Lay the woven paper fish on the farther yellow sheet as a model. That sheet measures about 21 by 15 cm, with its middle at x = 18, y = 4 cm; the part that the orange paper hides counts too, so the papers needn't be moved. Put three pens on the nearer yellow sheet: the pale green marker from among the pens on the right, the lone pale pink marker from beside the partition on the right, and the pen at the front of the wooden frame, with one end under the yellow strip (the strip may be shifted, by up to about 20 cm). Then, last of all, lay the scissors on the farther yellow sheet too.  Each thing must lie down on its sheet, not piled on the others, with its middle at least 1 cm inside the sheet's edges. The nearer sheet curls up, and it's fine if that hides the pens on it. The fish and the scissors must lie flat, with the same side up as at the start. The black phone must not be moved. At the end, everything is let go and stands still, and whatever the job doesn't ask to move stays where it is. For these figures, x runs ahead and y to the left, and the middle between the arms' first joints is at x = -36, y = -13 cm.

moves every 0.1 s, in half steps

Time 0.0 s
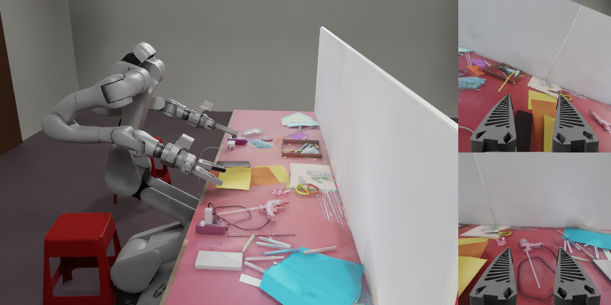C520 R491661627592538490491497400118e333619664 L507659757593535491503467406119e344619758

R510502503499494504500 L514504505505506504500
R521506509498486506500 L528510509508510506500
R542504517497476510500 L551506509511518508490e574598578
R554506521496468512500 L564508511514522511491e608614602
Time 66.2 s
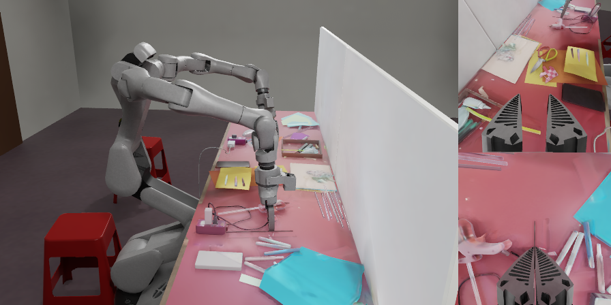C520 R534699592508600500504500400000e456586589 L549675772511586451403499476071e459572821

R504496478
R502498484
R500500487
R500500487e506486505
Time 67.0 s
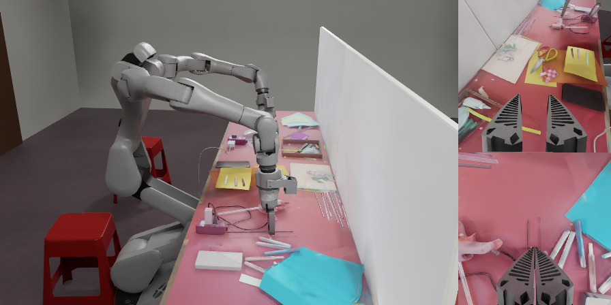C520 R533699587507600500504500400000e457584590 L549675772511586451403499476071e459572821

R509498492
R508498493
R505498496500500500514
R503500500500500500512e505490504
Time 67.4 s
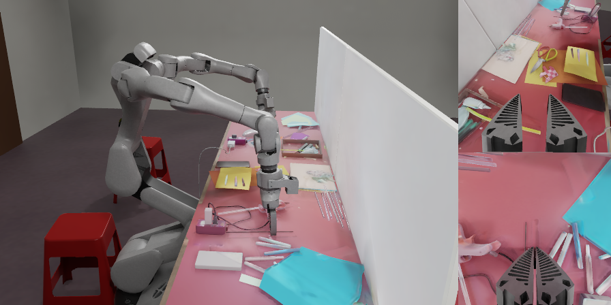C520 R534699585508600500504500400005e458584590 L549675772511586451403499476071e459572821

R502500501500500500511
R508494503
R506496505
R506496505
R505498504
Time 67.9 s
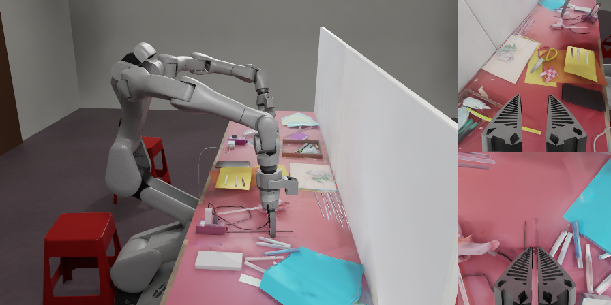C520 R534699585507600500504500400010e458583590 L549675772511586451403499476071e459572821

R503498502
hold
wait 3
R494486505
R487474508
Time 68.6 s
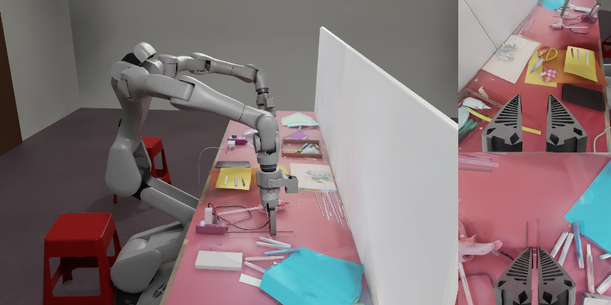C520 R534698587508600501504500400011e457582589 L549675772511586451403499476071e459572821

R467478517500502500500
R450490530
R458502526
R475508513501502498500
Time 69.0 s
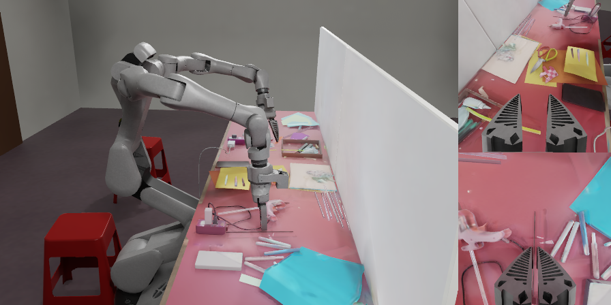C520 R526697592508600501503501400011e450580584 L549675772511586451403499476071e459572821

R489506504
R496502499
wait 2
R501504496
R502506494
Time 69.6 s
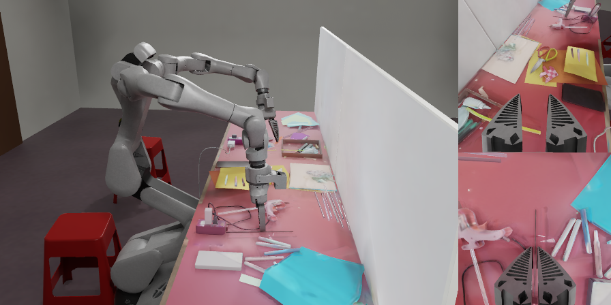C520 R525697592508600501502501400011e449580583 L549675772511586451403499476071e459572821

R499510494
R498512496
R497512498
R497510498
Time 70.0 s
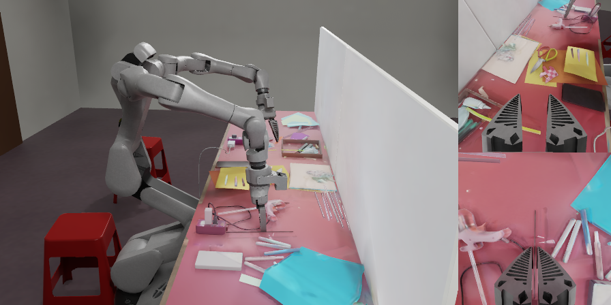C520 R526698592509600501502501400011e449581584 L549675772511586451403499476071e459572821

R495508496
R495508496
R497508498
R497506498
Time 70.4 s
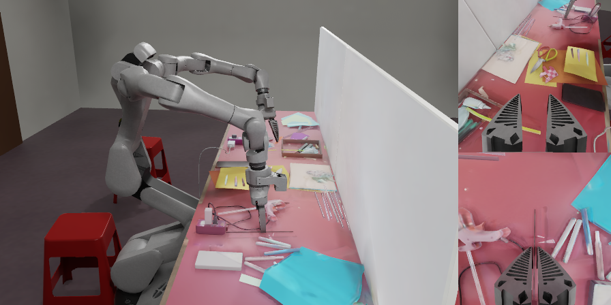C520 R526699592508600501502501400011e449581584 L549675772511586451403499476071e459572821

R498504499
R500504500e503490502
R500504500e503490502
R500500500
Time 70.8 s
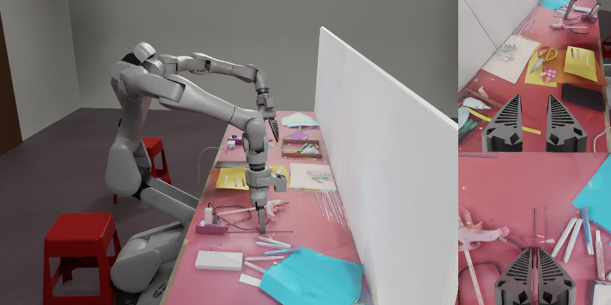C520 R525699591508600501502501400010e449581584 L549675772511586451403499476071e459572821

R500500500
R496508499
R497504500
hold
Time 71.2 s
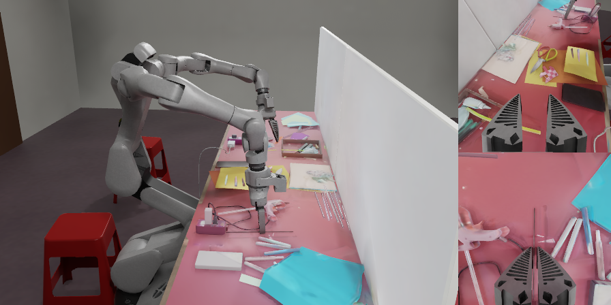C520 R525699591508600501502501400011e449581584 L549675772511586451403499476071e459572821

hold
R500500497
R500500493
R500502487
R499502484
R499500482
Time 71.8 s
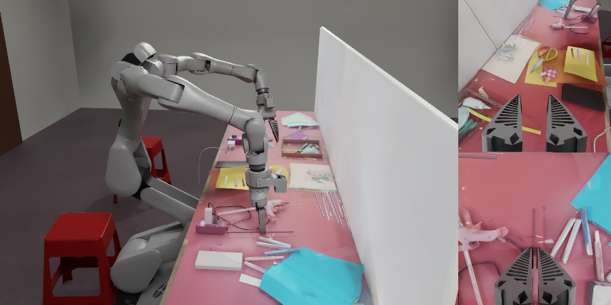C520 R526699590509600501502501400011e449581583 L549675772511586451403499476071e459572821

R499500479
R497502488
R494502491
R494502488
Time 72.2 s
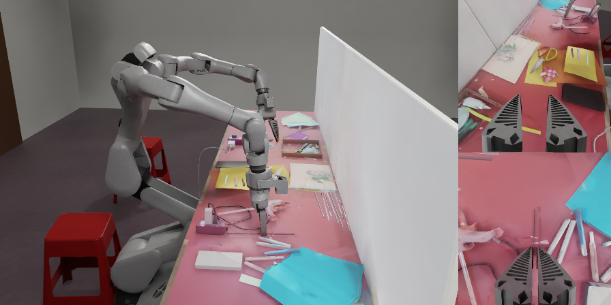C520 R526699587509600501502501400011e449581583 L549675772511586451403499476071e459572821

R494502491
R493502492
R493502492
R495500494e503490502
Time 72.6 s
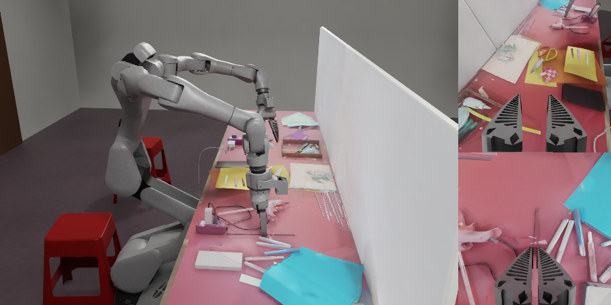C520 R526699586509600501502501400011e449581583 L549675772511586451403499476071e459572821

R495500494e505488504
R496500495
R494500495
R494500495
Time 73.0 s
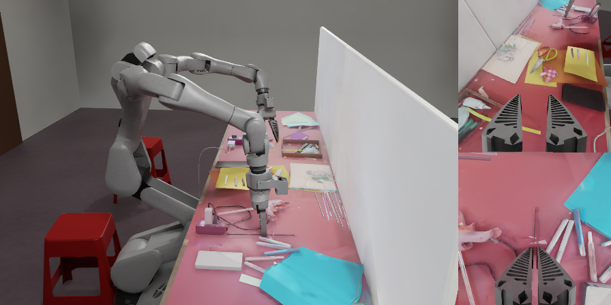C520 R526699586509600501502501400011e449580584 L549675772511586451403499476071e459572821

R494502495
R494502495
R494500495
R494500495
R494502495
R495500496
R498500499
R498496499
R498494499
R496468502
R499444502
